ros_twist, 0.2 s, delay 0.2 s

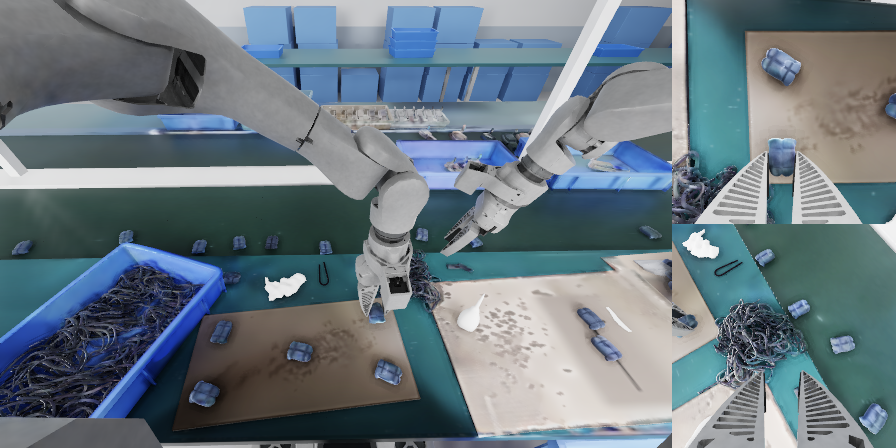R 359 -262 112, 15 31 -94, 90 -44 0, 44. L 224 -71 40, 0 0 -100, -9 100 0, 32. Base. Camera -108 23 596, 75 -1 -67, -1 -100 0

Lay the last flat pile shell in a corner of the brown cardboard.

right_twist: {linear: {x: 0.000, y: 0.000, z: 0.000}, angular: {x: 0.00, y: 0.00, z: 0.00}}
right_gripper: {position: 0.046}
left_twist: {linear: {x: -0.003, y: 0.002, z: -0.014}, angular: {x: 0.00, y: 0.00, z: 0.00}}
left_gripper: {position: 0.028}
cmd_vel: {linear: {x: 0.000, y: 0.000}, angular: {z: 0.00}}
